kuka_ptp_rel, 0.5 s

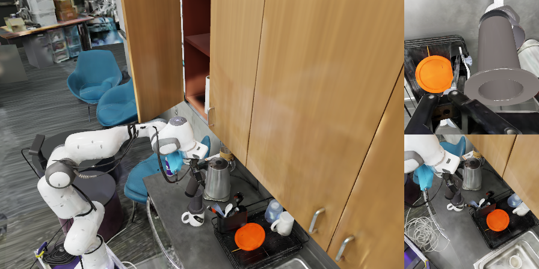R joints -52 -19 23 -115 8 112 -1, 479 -226 384, 20 -12 -97, 51 86 0, 83. Camera -252 -939 1341, 60 56 -57, 68 -73 0

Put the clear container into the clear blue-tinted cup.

PTP_REL {A1 1.50, A2 4.01, A3 3.19, A4 -0.46, A5 -2.84, A6 3.86, A7 4.09}
GRIP(42.6)
